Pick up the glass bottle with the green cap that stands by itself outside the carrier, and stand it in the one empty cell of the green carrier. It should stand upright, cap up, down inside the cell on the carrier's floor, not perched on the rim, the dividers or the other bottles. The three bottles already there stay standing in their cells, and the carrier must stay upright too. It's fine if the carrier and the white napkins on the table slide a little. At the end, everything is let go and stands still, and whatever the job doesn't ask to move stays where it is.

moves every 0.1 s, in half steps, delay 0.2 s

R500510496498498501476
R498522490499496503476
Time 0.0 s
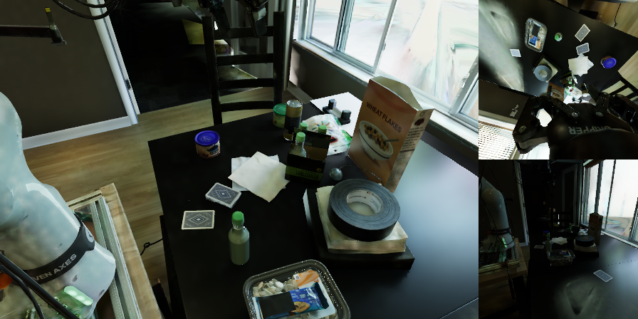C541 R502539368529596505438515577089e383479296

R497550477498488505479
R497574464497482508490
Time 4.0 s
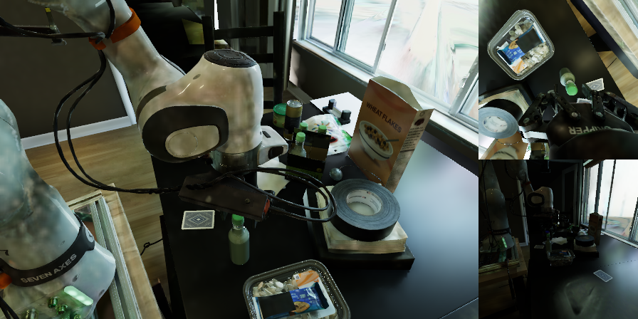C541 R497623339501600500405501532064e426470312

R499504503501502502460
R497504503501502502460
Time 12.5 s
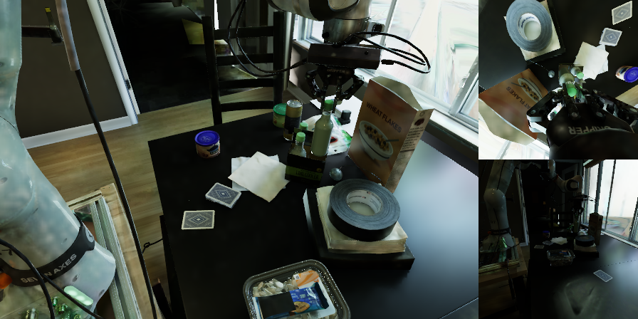C541 R555595405501600500406501533026e458488347

R497500497
R497500497
R497498497
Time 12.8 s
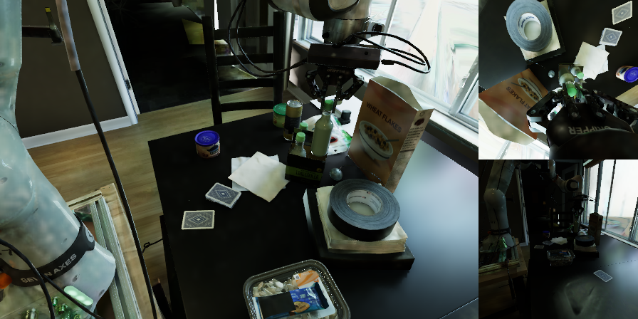C541 R555595405501600500406501533026e458488347

hold
hold
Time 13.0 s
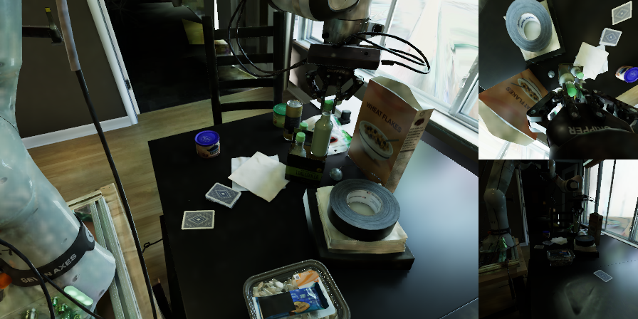C541 R555595405500600500406500533026e458488347

hold
R499504498
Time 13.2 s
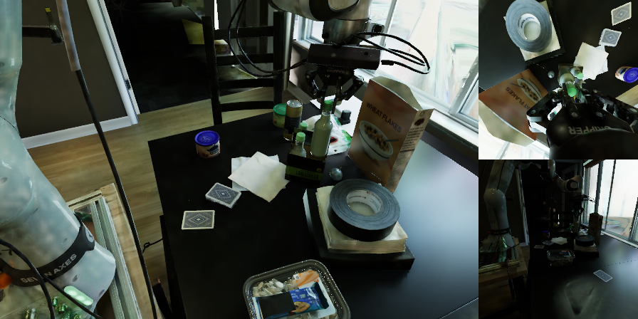C541 R555595405500600500406500533026e458488347

R499510498
R499516498
R499520498
R499524498
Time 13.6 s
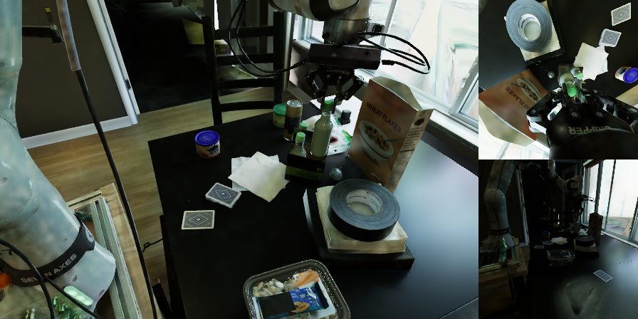C541 R555595405500600500405500533026e458488347

R500526500
R501526502
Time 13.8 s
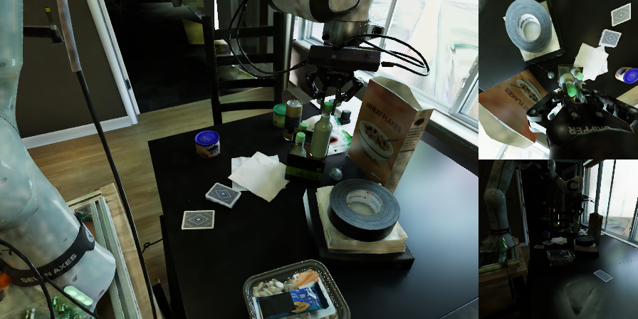C541 R555596404499600499405500533026e458489347

R502526504
R503526503
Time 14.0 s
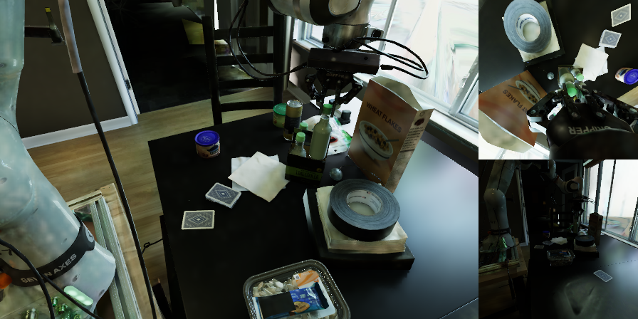C541 R554598404499600499405499533026e458489347

R503526503
R503526503
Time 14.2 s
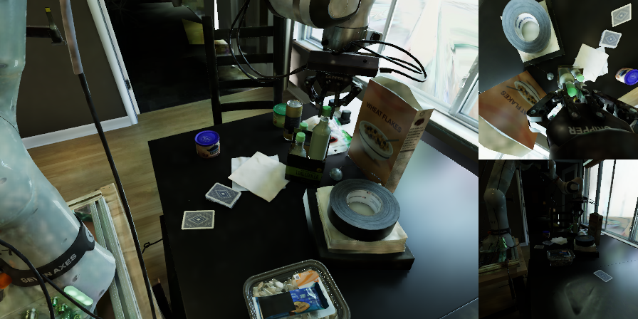C541 R554599404498600499405499533026e459490348

R503526501
R501526502
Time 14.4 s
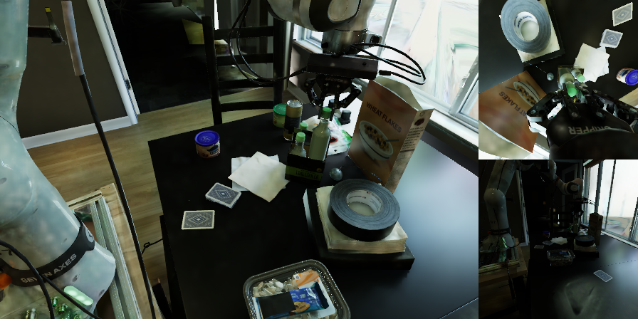C541 R554601404498600499405499533026e459490348

R501526502
R501528502
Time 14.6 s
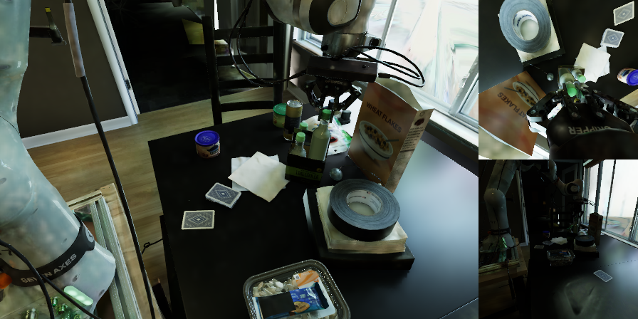C541 R555602404498600499405499533026e460491349

R501528502
R500528500
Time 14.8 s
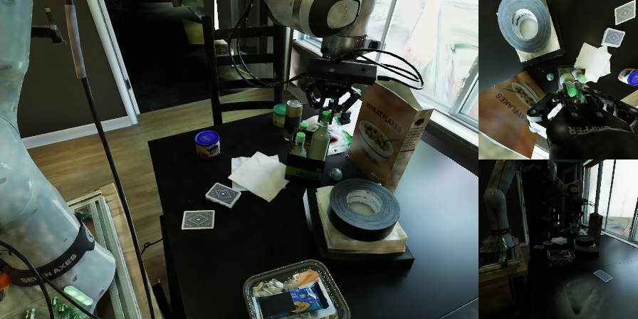C541 R555603404498600499405499533026e460491349

R500526500
R500526500
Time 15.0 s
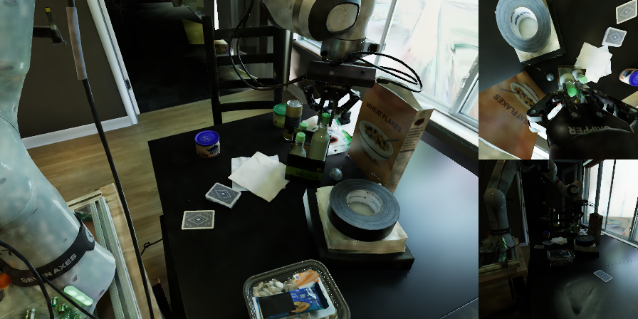C541 R555605405498600499405499533026e461492349

R498526501
R498526501
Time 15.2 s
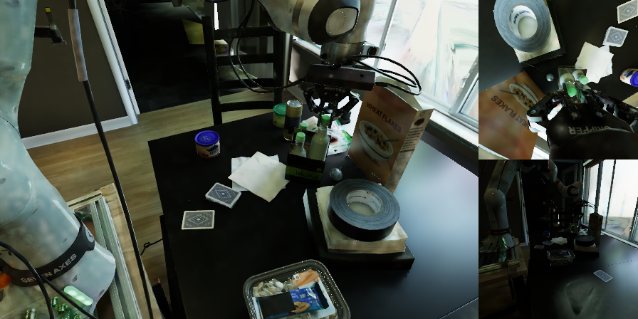C541 R555606405498600499405499533026e461492350

R498526501
R499526498
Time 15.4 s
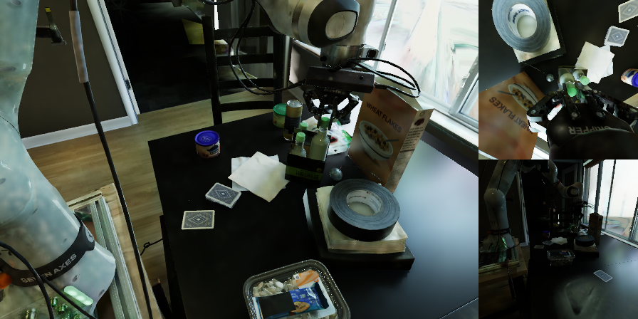C541 R555608405498600499405499533026e462493350

R499526498
R499526498
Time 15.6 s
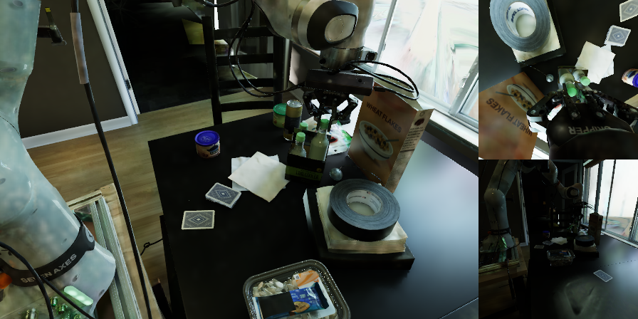C541 R555609405498600499405499533026e462493350

R498526501
R498526501
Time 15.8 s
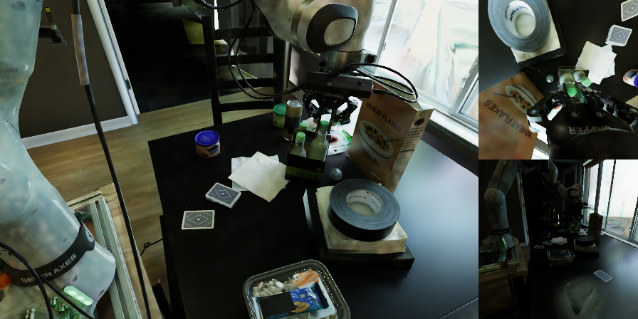C541 R555611405498600499406499533026e462494350

R498526501
R497526499
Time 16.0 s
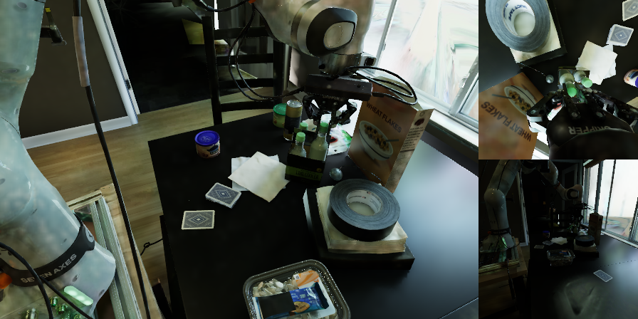C541 R555612405498600499406499533026e463494351

R499526498
R499526498
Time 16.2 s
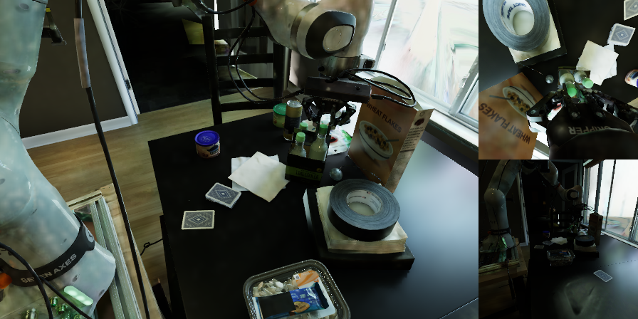C541 R555614405498600499406499533026e463495351

R497526499
R497526499
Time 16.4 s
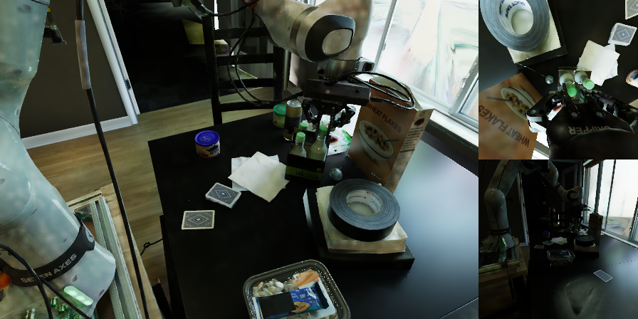C541 R555615405498600499406499533026e464495351

R497526499
R497526499
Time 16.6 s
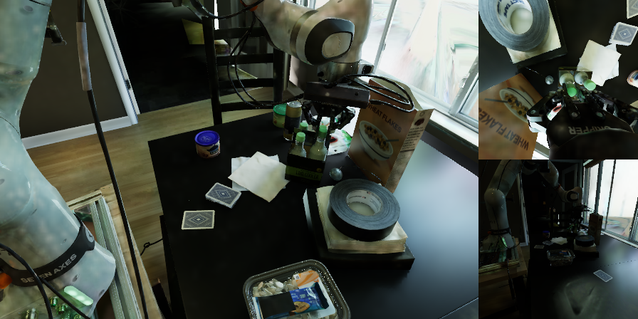C541 R555617405498600499406499533026e464496352

R497526499
R497526499
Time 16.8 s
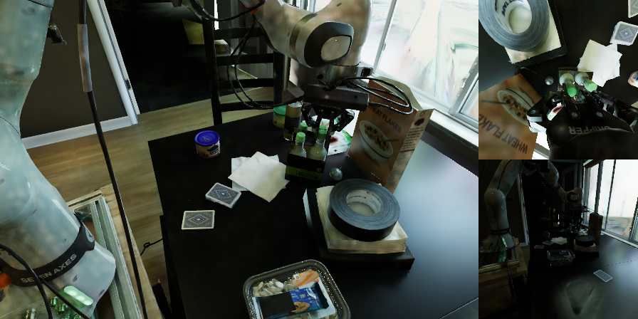C541 R555618405498600499406499533026e465497352

R497526499
R497526497
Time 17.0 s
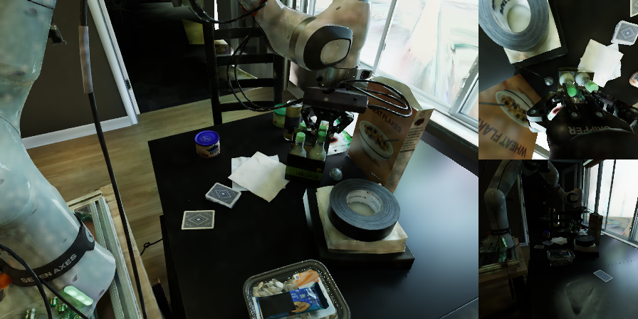C541 R555620405498600499406499533026e465497352

R497526497
R497520497
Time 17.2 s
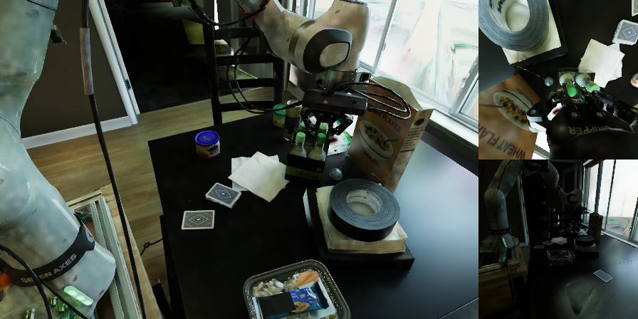C541 R555621405498600499406499533026e465498353

R497514499
R497508499
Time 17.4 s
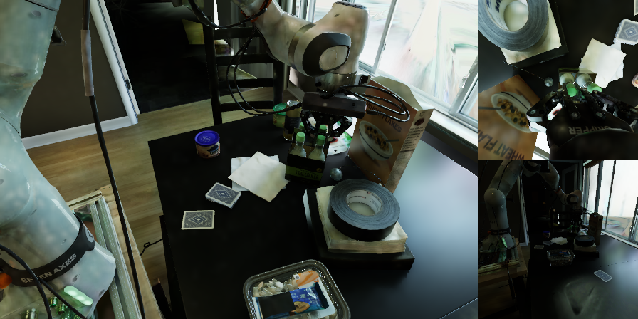C541 R555623404498600499406499533026e466498353

R497508499
R497508499
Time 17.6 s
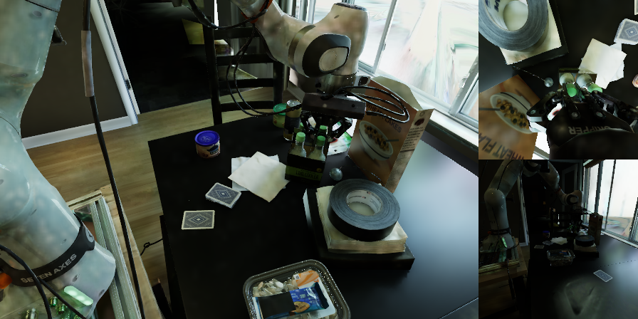C541 R555623404498600499406499533026e466498353

R497508499
R497508497
R495508498
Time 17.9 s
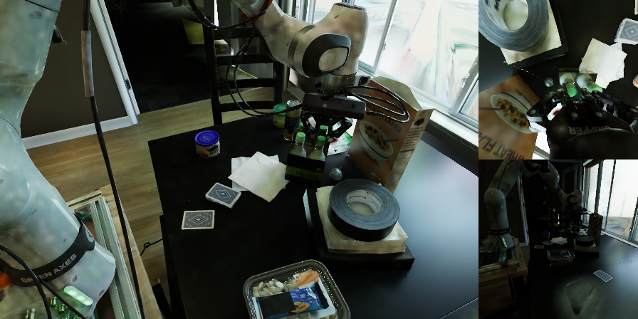C541 R555623405499600499406499533026e466498353

R495508498
R497508497501500497514
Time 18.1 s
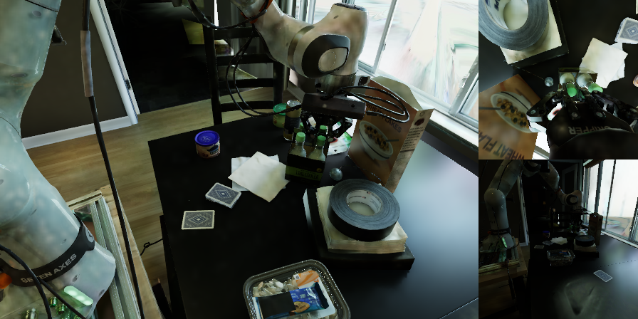C541 R555623405499600499406499533026e466498353

R497508497501500497514
R497508497500500500514
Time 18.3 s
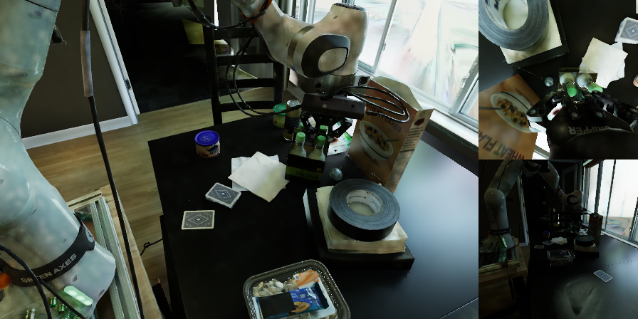C541 R555623405499600500405499533026e466498353

R494506496500500500506
R497502497
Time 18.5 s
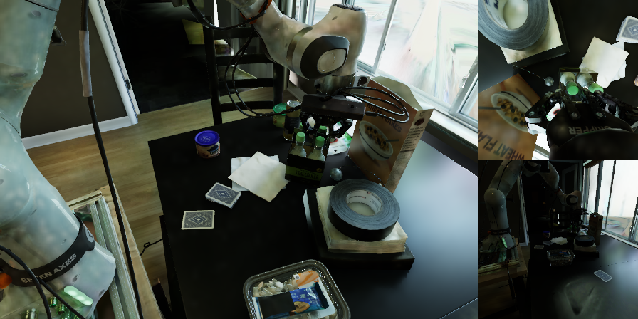C541 R555624405500600500406500533037e466498353

hold
hold
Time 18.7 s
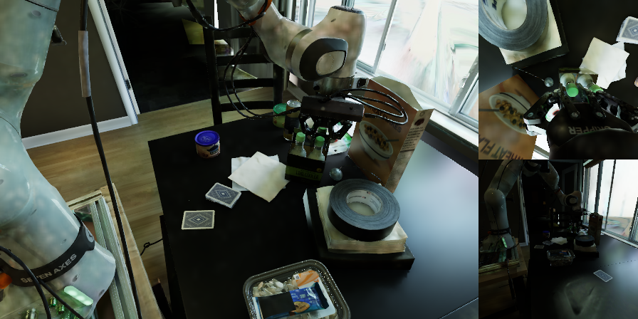C541 R555624404500600500406500533041e466498353

hold
hold
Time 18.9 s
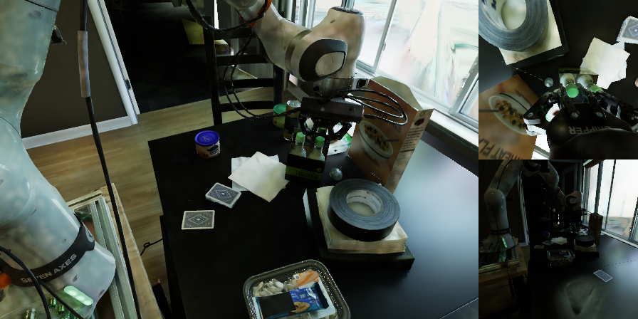C541 R555624404500600500406500533041e466498353

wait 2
R498488501
R498478501
R498460501
R497444499
R494422496
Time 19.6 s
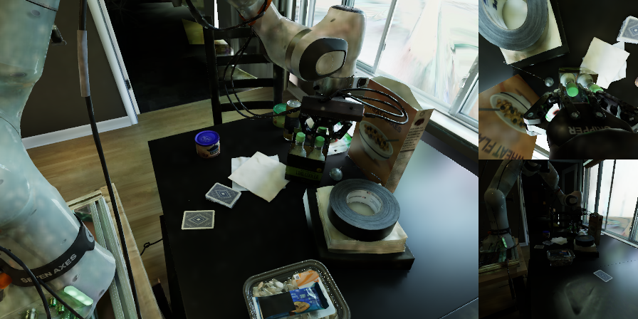C541 R555623405501600500406501533041e465498352

R493406494
R492398492497500503540
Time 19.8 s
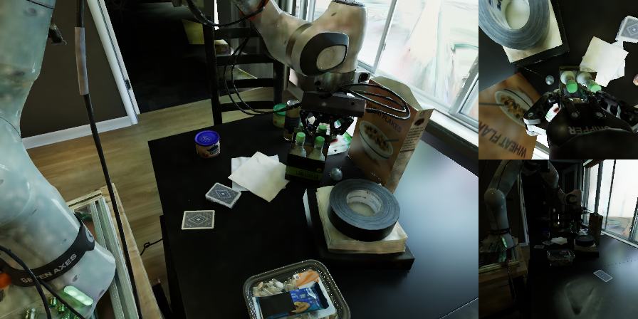C541 R555620405501600501406501533041e464496352

R496396491495500502540
R498414490495500502540
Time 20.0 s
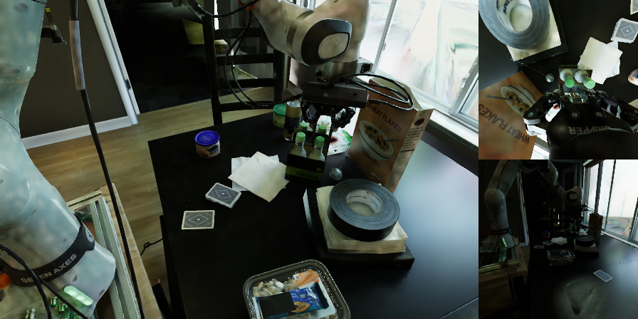C541 R555613406501600502405500533042e463494350

R500432489494500501535
R501462487494500501525
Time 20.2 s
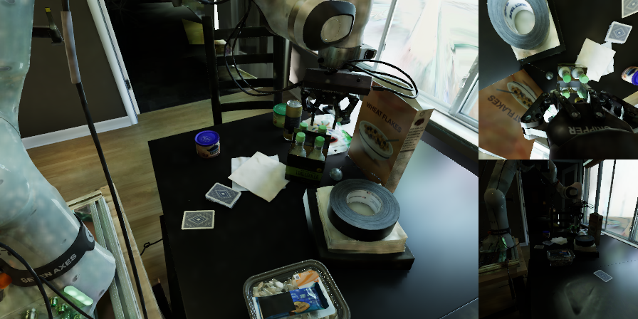C541 R554606406500600503405499533059e460491348

R502484486492500501516
R502496486492500501506
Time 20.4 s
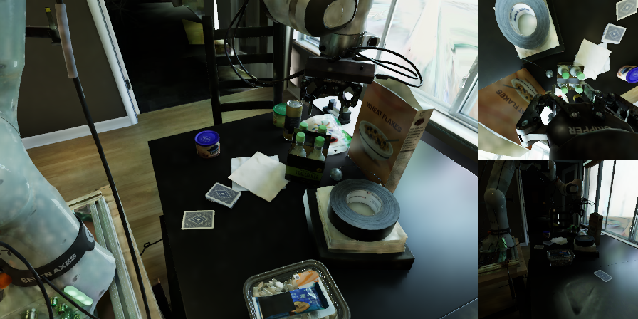C541 R554600406500600503405499532078e459489347

R503502488492500501500
R504502489491500500500
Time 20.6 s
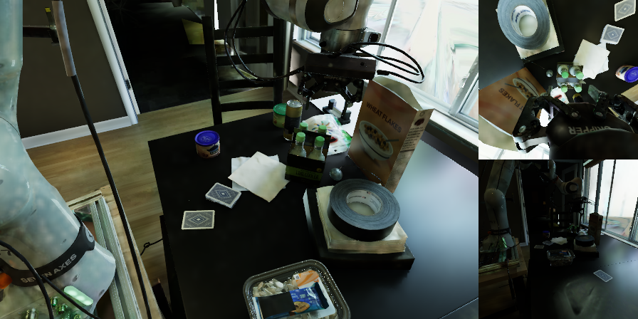C541 R554599406500600503405499532089e458488346

R504502489491500500500
R506500493494502501500
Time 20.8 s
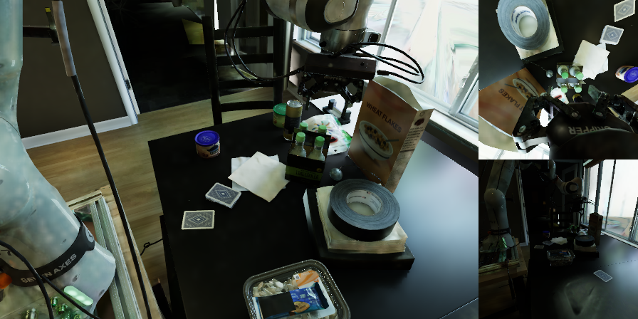C541 R554599405500600503405499532089e458488346

R505500498
R506500499
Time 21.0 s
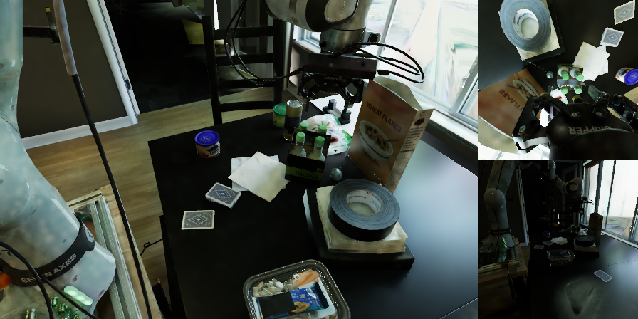C541 R554599404500600501405499531089e458488346

R507502501
R505504502
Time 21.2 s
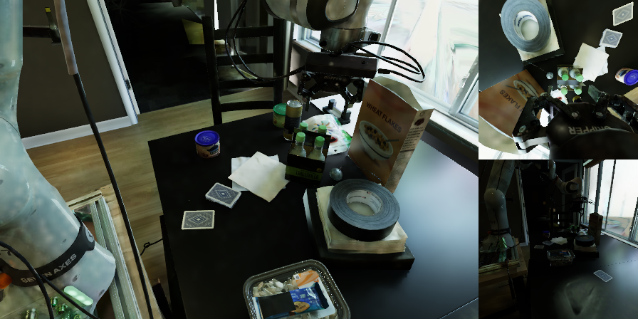C541 R554599404499600500405499532089e458489346

R503506503
R501504502
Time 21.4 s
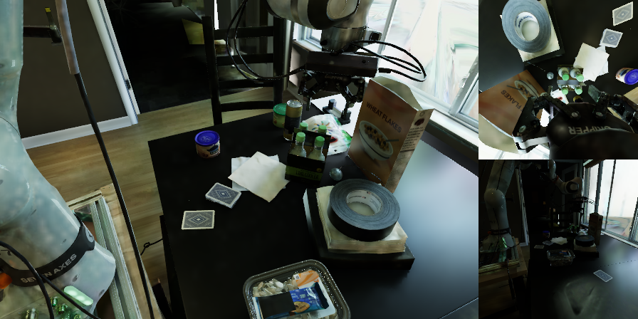C541 R554598404500600500405500532089e459489346

hold
hold
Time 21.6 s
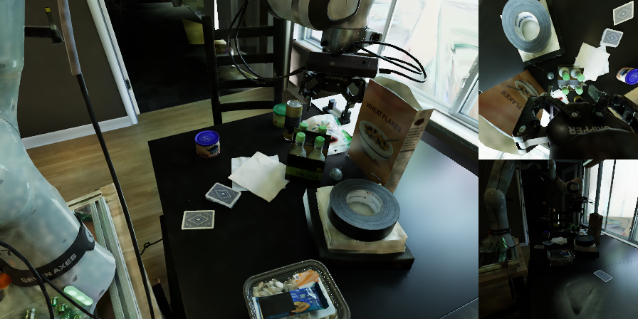C541 R555599404499600500406500533089e459489347

hold
hold
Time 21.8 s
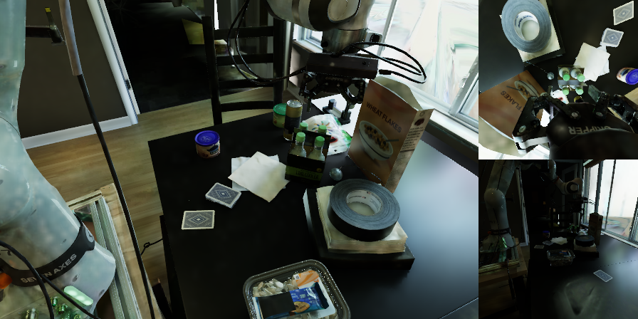C541 R555599404499600500406500533089e459489347

hold
hold
hold
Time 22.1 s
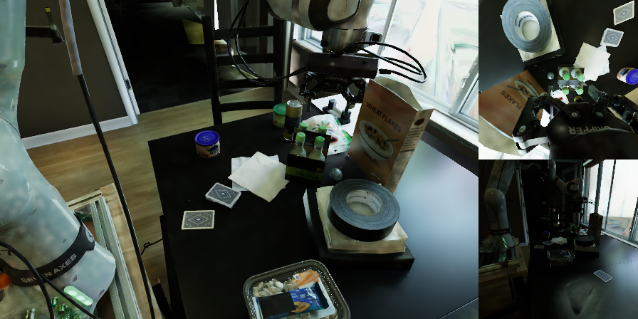C541 R555599404500600500406500533089e459489347

hold
hold
